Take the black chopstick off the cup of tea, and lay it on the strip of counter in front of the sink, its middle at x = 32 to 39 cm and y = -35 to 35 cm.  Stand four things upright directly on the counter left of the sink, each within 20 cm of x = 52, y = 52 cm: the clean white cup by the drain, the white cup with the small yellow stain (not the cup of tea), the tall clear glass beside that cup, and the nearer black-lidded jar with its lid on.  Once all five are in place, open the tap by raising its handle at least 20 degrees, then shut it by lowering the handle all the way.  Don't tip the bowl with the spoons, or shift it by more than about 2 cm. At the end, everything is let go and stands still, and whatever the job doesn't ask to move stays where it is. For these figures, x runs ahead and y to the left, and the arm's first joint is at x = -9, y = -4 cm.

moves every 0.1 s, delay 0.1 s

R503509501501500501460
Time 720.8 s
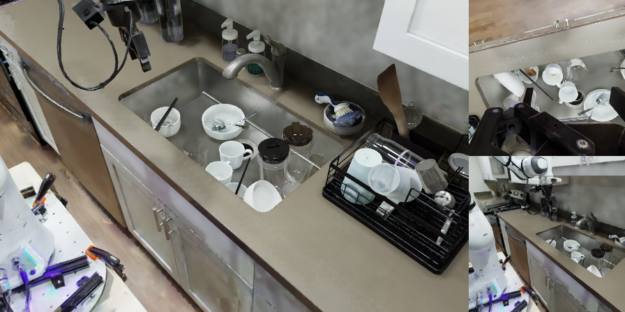C546 R443648472515598490450517585088e367553383

R506519503502501501460
R513538506504501502460
R519554508505502503460
R525569509506503505469
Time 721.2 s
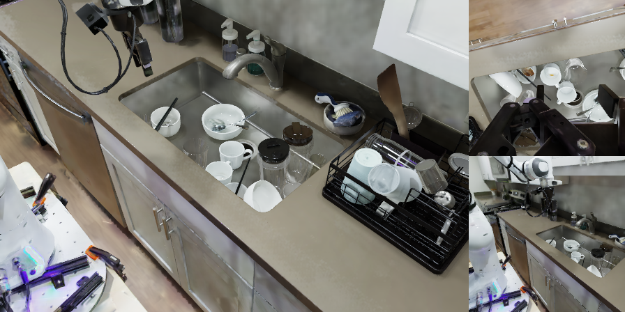C546 R445655474514599492450514585056e371553386

R528577510507504506478
R529580511508504506488
R529581512508504506500
R528580513508504506500
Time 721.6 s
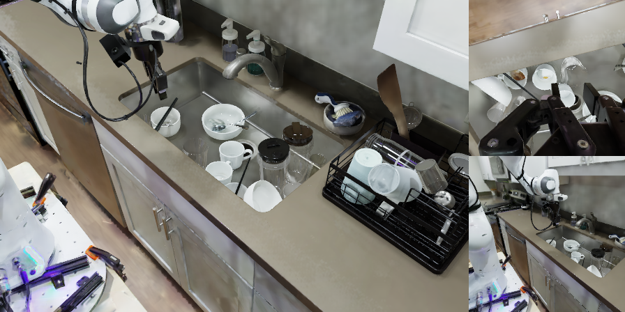C546 R452678476509600497453507588034e384555395

R528579513508503506500
R529579514509503506500
R531578515509503506500
R533578517508503506500
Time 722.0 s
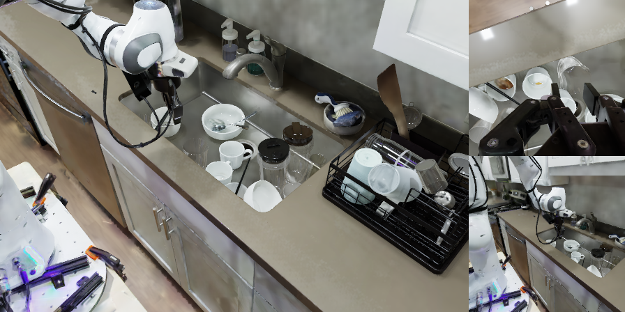C546 R459701479503600505456497590034e401562406

R534579517508503506500
R532572517508502505500
R529565516507502504500
R523550515506501503500
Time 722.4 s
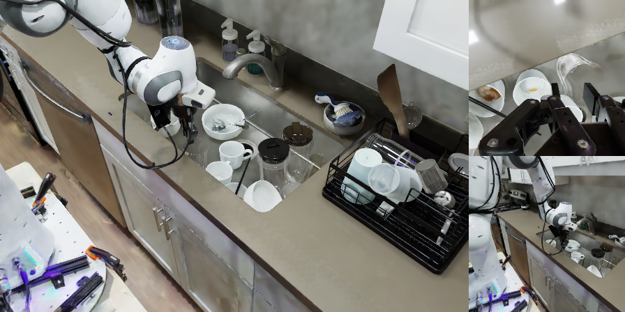C546 R467723482498599511459490591034e417573415

R518537514505501502500
R513520512504500501500
R509508509504500501500
R506501507
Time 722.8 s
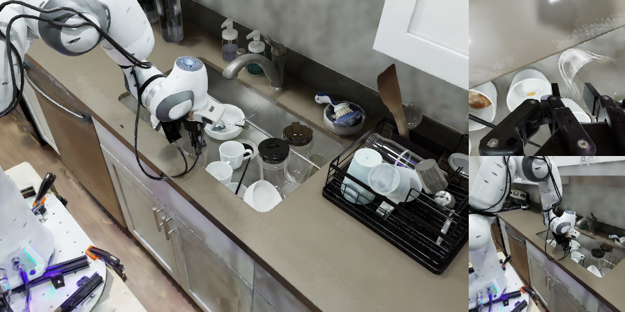C546 R470733484496599513460487591034e425581418

R504498504
R503498502
R503499502
R502499501
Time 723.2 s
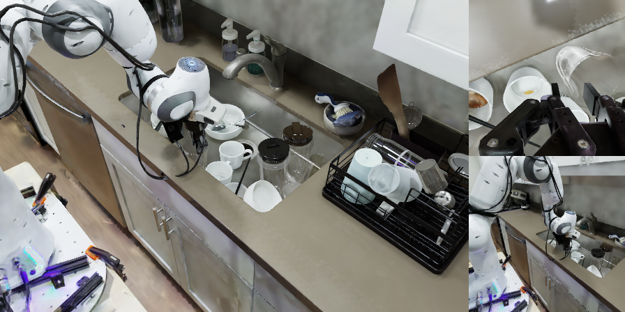C546 R471732485496599515460485590034e426581418

hold
hold
hold
hold
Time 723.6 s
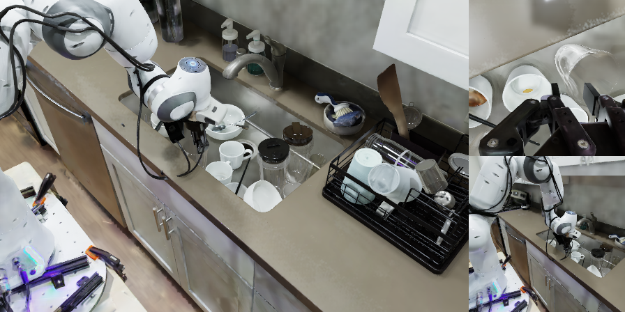C546 R471732485496599516460484590034e426582418

hold
R498509503
R497518506
R497528508
R497534510
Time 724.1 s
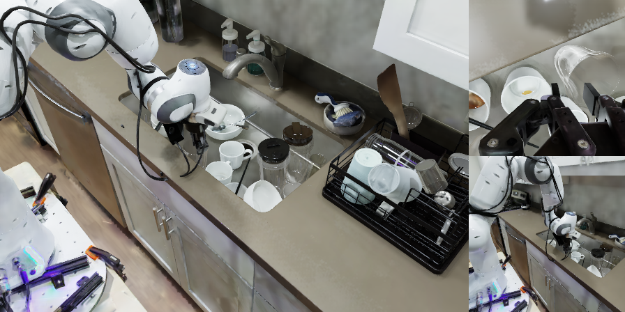C546 R470735486495599516460483590034e428584419

R499533510
R501530509
R503523506
R504518504
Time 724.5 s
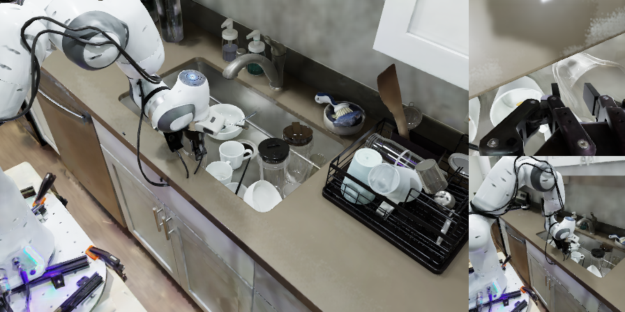C546 R469744488494598517461482590034e431590422

R504511503498500498500
R504506502498500498500
R504502501498500498500
R503501500498500498500
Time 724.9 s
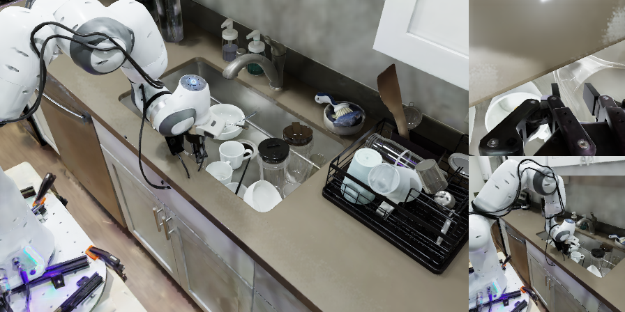C546 R469747489494598517461482590034e432593423

R503500499497500498466
R502501499497500498466
R501500500498500498470
R500500500498500499480
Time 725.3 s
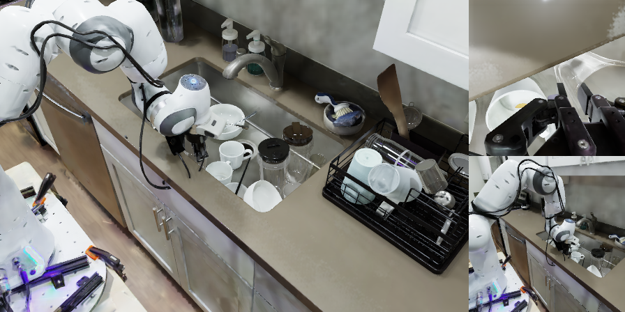C546 R470747489496599516460484590011e431593424

R500499499499500500489
R500499498499500500492
R500499497500500500492
R500499497500500500492
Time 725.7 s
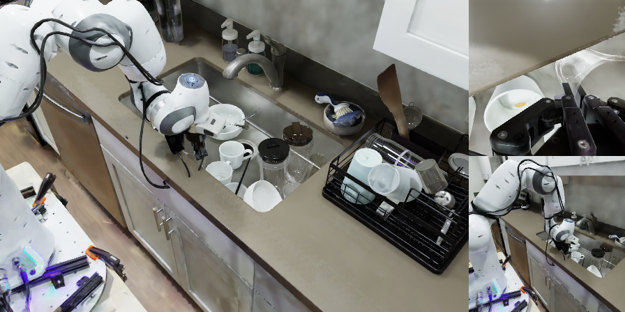C546 R470747489497599515460485590008e431593425

R500499497
R500499497
R500499497
R500499497
R500499498
R500499498
hold
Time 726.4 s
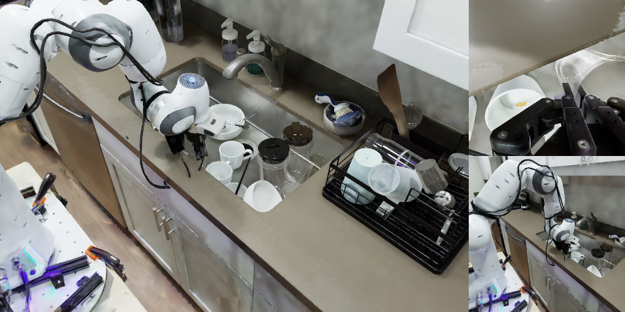C546 R470747489497599515460485590008e431593425

R498499499
R498499500
R497499500
R497499500
R497491500
R497484500
R498474501
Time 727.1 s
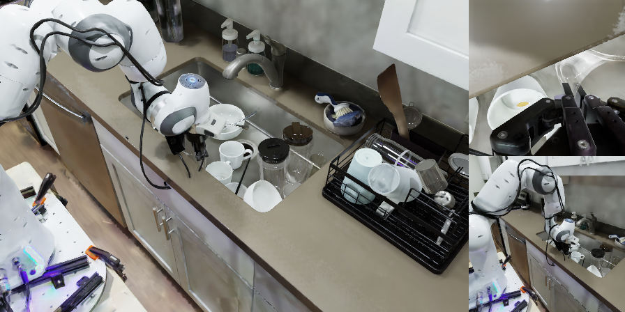C546 R470747488497599515460485590008e430592425

R500465502
R500452503
R499442502
R498435501
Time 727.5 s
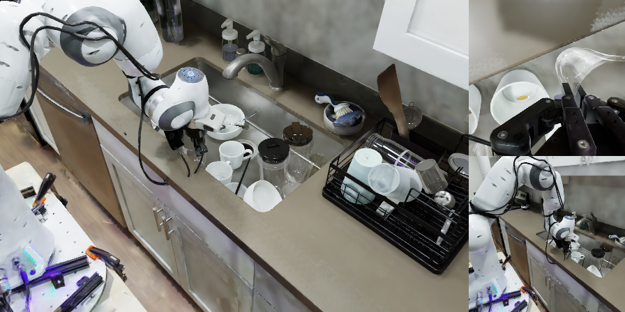C546 R470738489498599516459485590008e427586422

R497430500
R490426506500499501492
R484423511500498501492
R467432529501498501492
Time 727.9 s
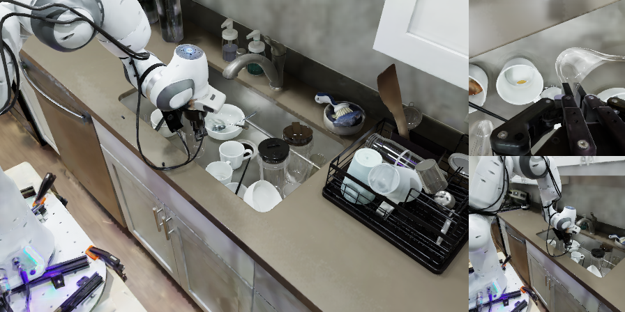C546 R470720490498599515457485589008e420576417

R453442544501497501492
R443452556501497501492
R439459562501497501492
R440462564501497501492
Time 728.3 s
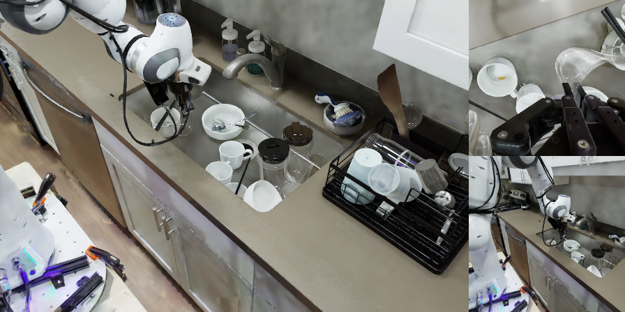C546 R456706503497599516453484587008e410569415

R444462565501497501492
R448464567501497500492
R450465570501497500492
R449470572501497499492
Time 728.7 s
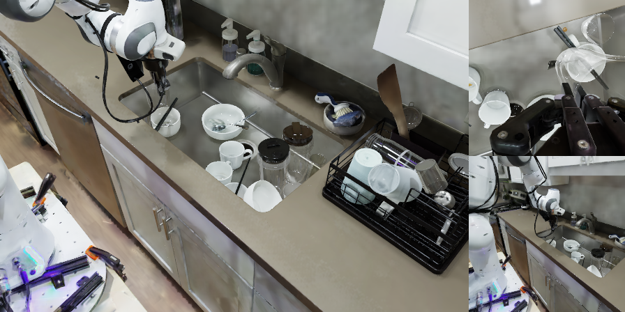C546 R437698519497598517449484585008e403567419

R449474575501496500492
R449480578501496500492
R449486581501497501492
R450493584501497501492
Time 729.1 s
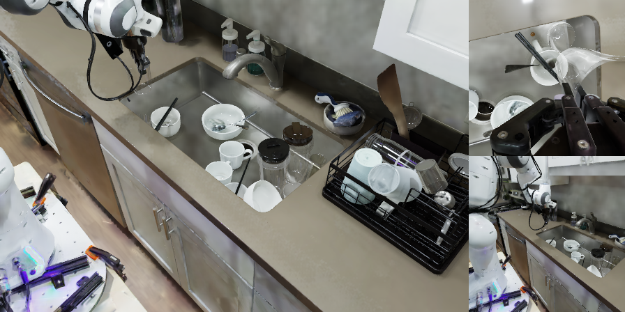C546 R420691537498598518445484582008e399570426

R450497586501497501492
R450500587501497501492
R451502587501497501492
R452502586501497500492
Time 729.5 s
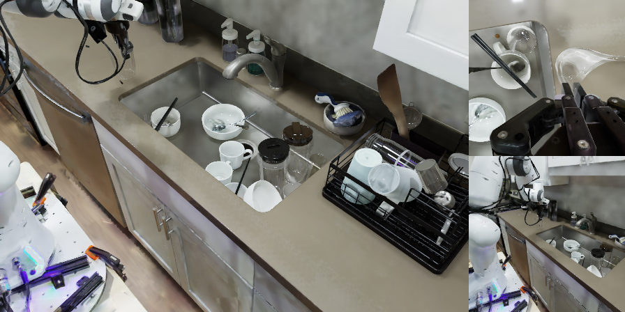C546 R404690557497598520441482579008e397578437

R454503585501497500492
R461504575
R467505566500498500492
R478509552
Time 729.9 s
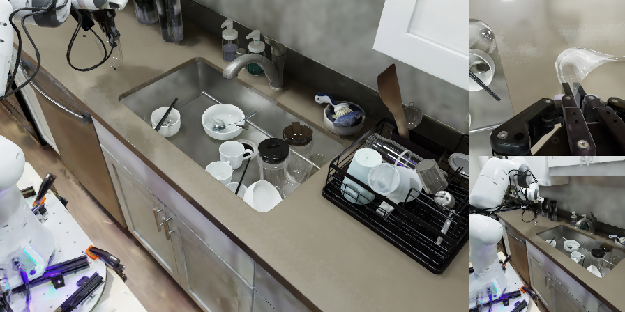C546 R390691575496598520437482576008e393589448

R485512542
R491514531
R493515524
R494513519
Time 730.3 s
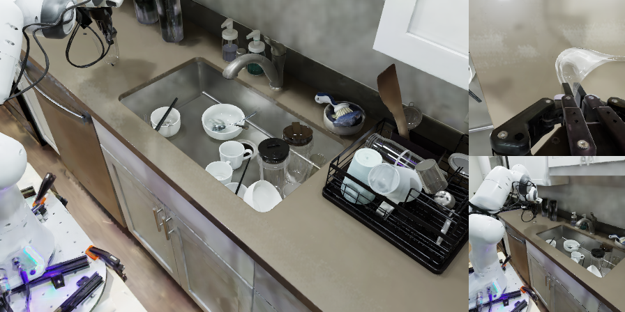C546 R386695583496598520437482575008e391598454

R494511515
R495509513
R495508511
R496506510
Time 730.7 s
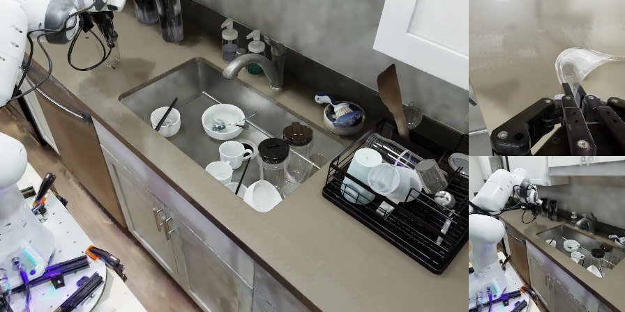C546 R386699584496598520437482575008e390602456

R496506510
R495505510
R495506511
R495504511
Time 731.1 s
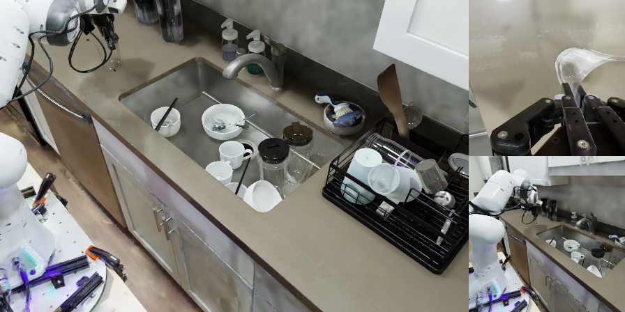C546 R386701584496598519437483576008e390603456

R495503511
R495503510
R495503510
R495503509
R495503509
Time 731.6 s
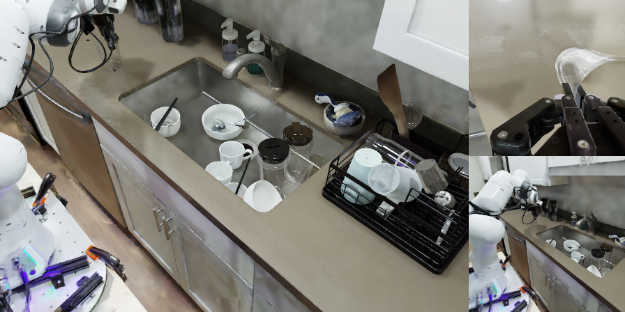C546 R386701584496598519437482576008e390604457

R496503508
R497503506
R499503503
R500502500
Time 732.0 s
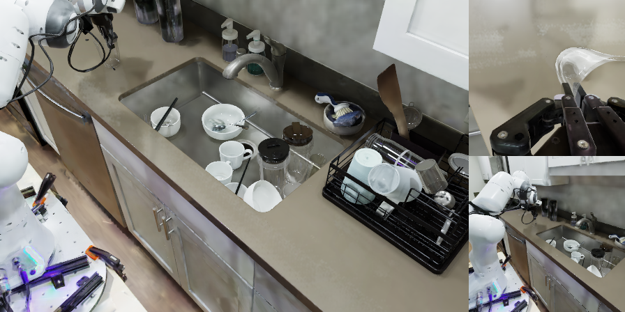C546 R385701587497598521437482576008e389605458

R501502498
R501502497
R501502496
R500502496
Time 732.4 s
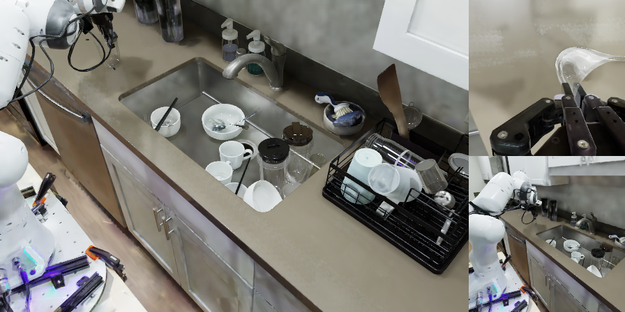C546 R385701587497598521437482576008e388606458

R500502496499500501524
R500501496499500501524
R500500497499500501522
R499496499500500501513
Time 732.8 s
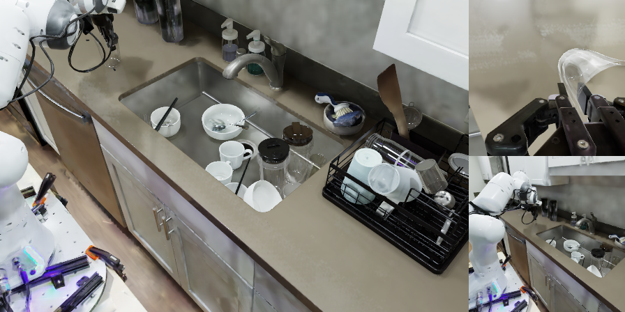C546 R385702586497598519438483576028e389606458

R499484499
R499473499
R501456495
R503442490
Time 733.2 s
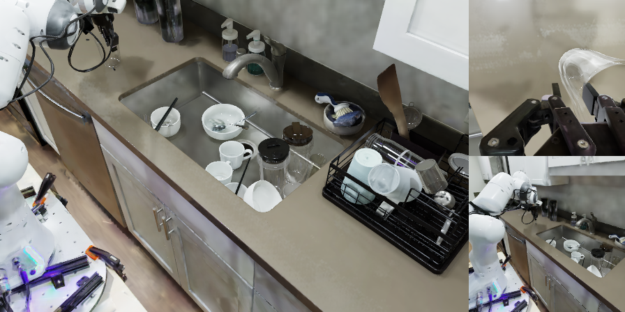C546 R385699587497598520438483577032e389604457

R515445474500496500536
R527454459500492500536
R540475442499488499533
R548491430498485499524
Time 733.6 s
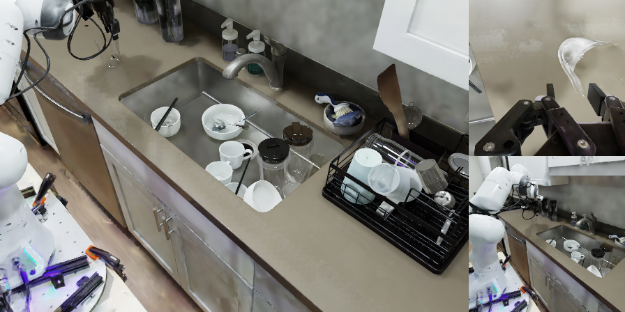C546 R393687582497598519435484575054e392596452

R550500426499483499515
R548503425500482499506
R545503425500482498500
R544502426501482498500
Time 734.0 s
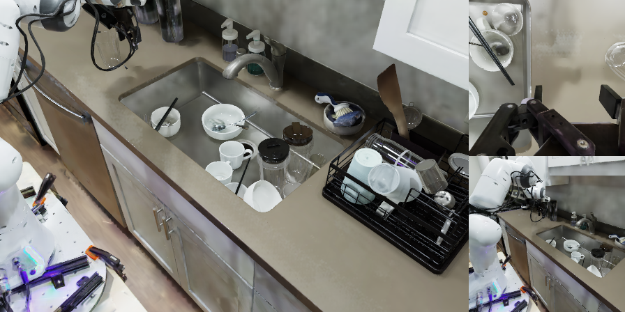C546 R412690563495599514425487565069e401585442

R543500428501481498500
R543500430502481498500
R543499431502481497500
R544500432503482497500
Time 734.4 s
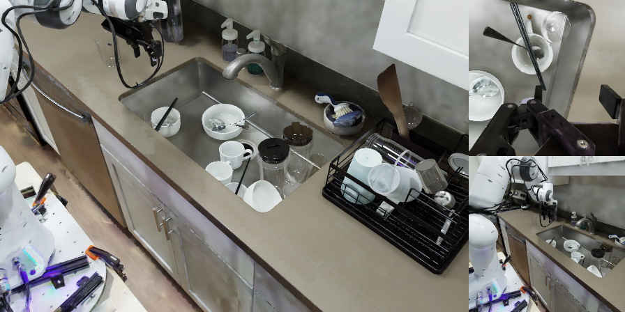C546 R429693544494599510416489553069e407578432

R543500433503482497500
R544500435502482497500
R545500437502482496500
R546500440502481496500
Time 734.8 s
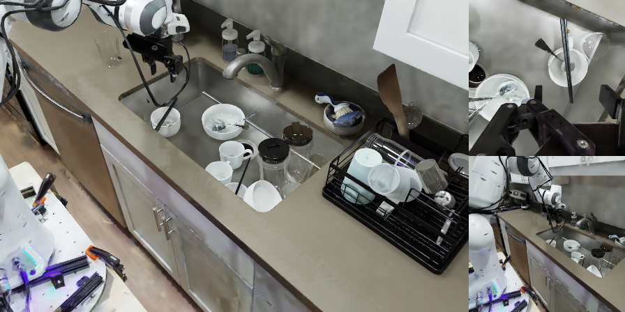C546 R446696524493600507409491540069e411574424

R547501443503481496500
R550502445503481496500
R553502448503482496500
R556503451502482496500
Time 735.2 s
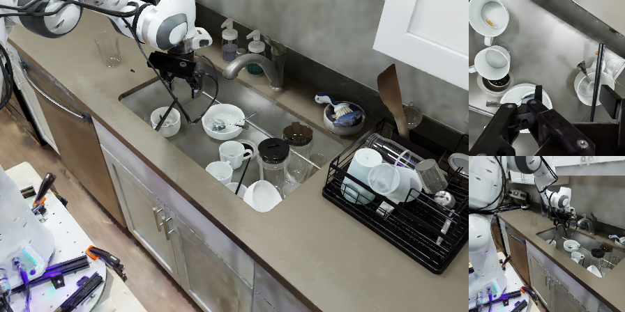C546 R464700507493600504403492525069e416573417

R559504455502481495500
R562506459501481495500
R566508463501481495500
R570510468501480495500
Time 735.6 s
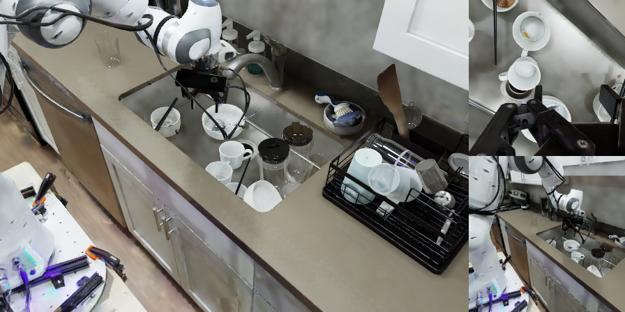C546 R482702491495600503401494510069e422574412

R574511472500480496500
R576512475499480496500
R578512477499481497500
R579512479499481497500
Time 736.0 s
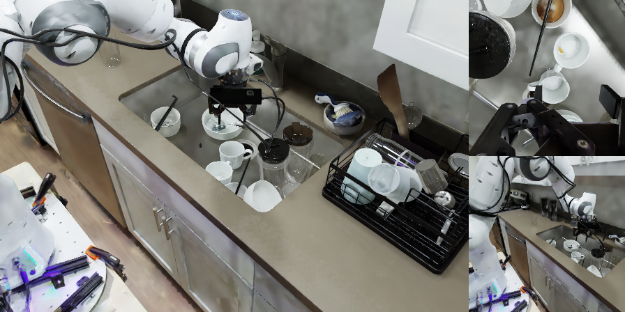C546 R504706480497600501400497494069e430581409

R573511483499482497500
R567510486500484497500
R553507492500487497500
R542504496500489497500
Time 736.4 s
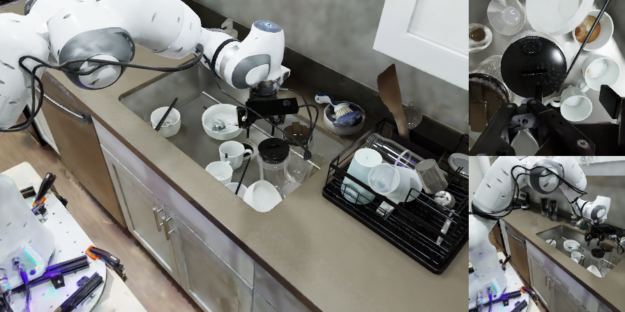C546 R522710473497600500402497482069e438590408

R528501501500492497500
R518498504500494498500
R511496505500495498500
R508494505500495498500
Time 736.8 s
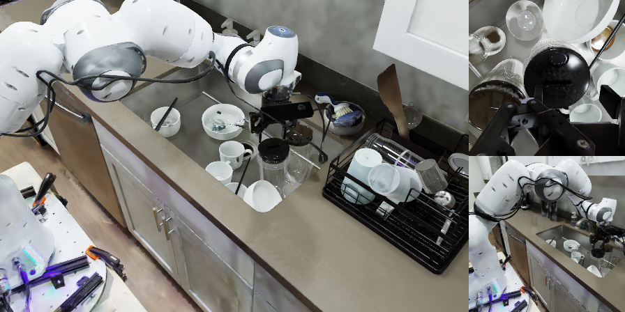C546 R528711472498600499402497478069e441595409

R506494506500496498500
R505494506501496497500
R504496505501497498500
R502497503
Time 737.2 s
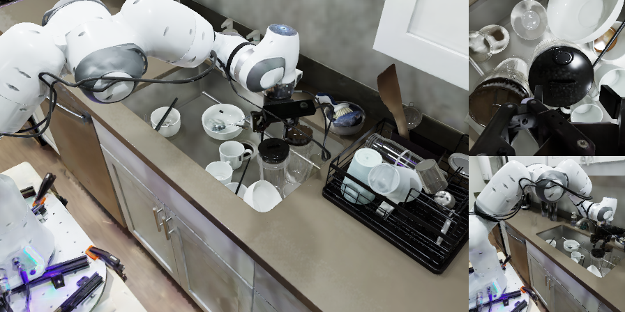C546 R529710473499600499403499476069e442595409

R502499501
hold
hold
hold
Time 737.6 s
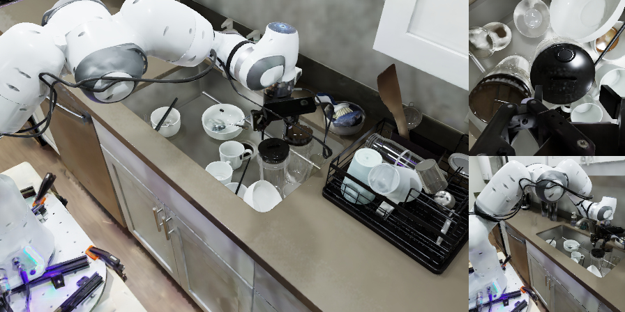C546 R529710473499600499403499474069e442595409

hold
hold
hold
hold
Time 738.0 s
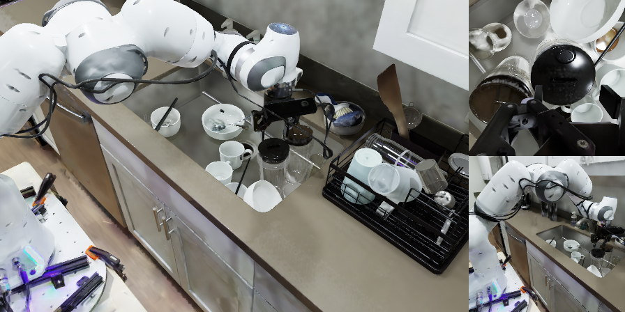C546 R529710473499600500403499475069e442595408

hold
hold
hold
hold
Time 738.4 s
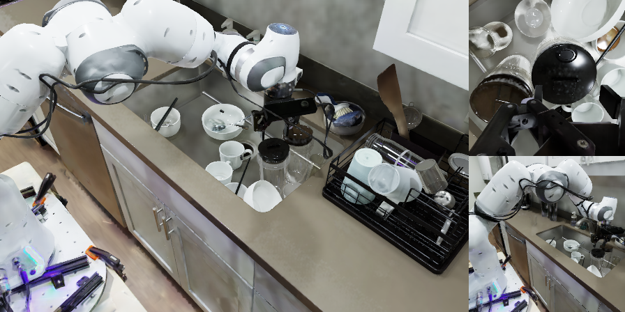C546 R530710474500600500403500475069e442596408

hold
R498507499
R498515499
R498520499
R499522498
R500519498
R501515497
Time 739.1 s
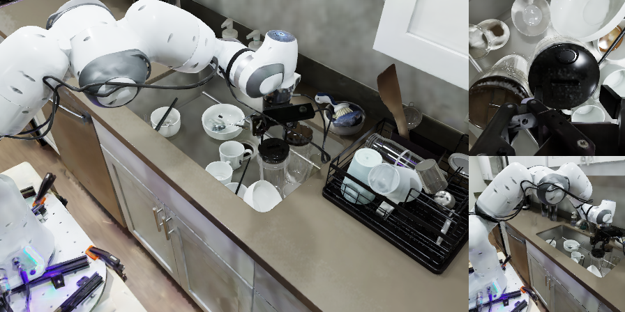C546 R529716474499600501403499474069e443598409

R502511497499502499500
R502509497
R502508497
R501508498
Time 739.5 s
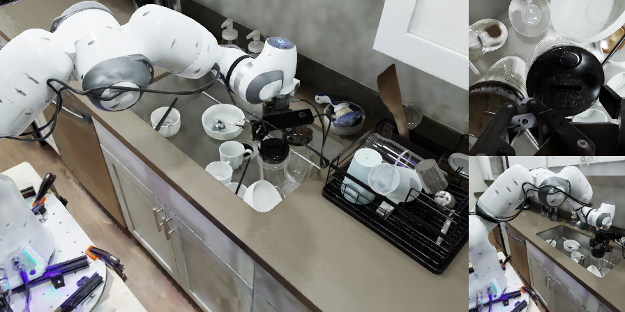C546 R529719474499600501403500474069e444600409

R501508498
R501509498
R501507498498503500500
R500507497498503500500
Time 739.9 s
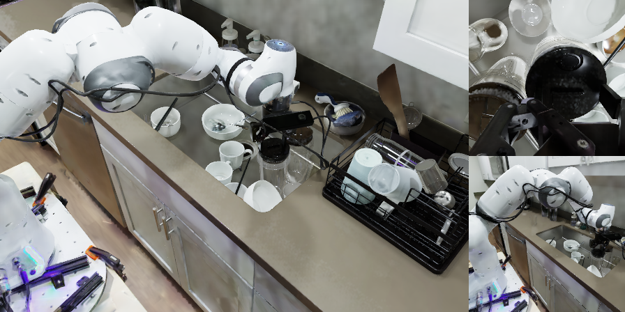C546 R529720474500600501403500474069e444600409

R500507497498503500500
R500507497498502500500
R500507497
R500507497
R500507498498502500460
R500507498498502500460
R499507497498502500460
R496510496498502501460
